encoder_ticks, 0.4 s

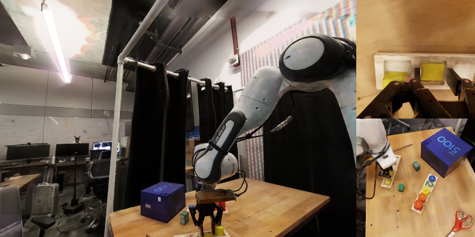R joints 7 5 10 -142 -1 147 33, 456 144 26, -2 0 -100, 27 96 0, 38. Camera -74 489 392, 90 -41 14, -40 -91 -4
2127,2106,2164,436,2041,3720,2423,38

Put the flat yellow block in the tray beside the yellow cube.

2129,2107,2163,436,2031,3724,2431,49
